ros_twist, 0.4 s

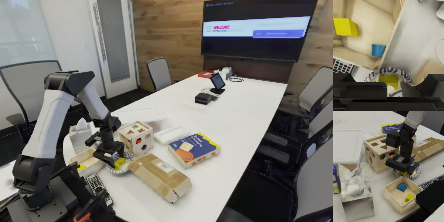R 328 107 36, 1 9 -100, 94 33 4, 74. Camera -10 -493 640, 70 56 -45, 62 -79 -2

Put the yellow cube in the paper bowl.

twist: {linear: {x: -0.002, y: -0.001, z: -0.002}, angular: {x: 0.00, y: 0.00, z: 0.00}}
gripper: {position: 0.074}
